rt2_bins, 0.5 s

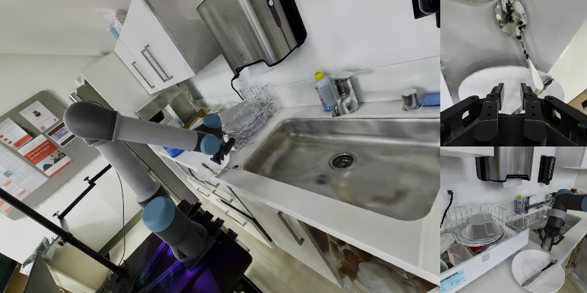R 383 213 217, -10 50 -86, -97 -25 -3, 24. Camera 61 -732 751, 33 84 -43, 66 -53 -54

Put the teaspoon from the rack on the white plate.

0 133 91 132 87 119 197 183
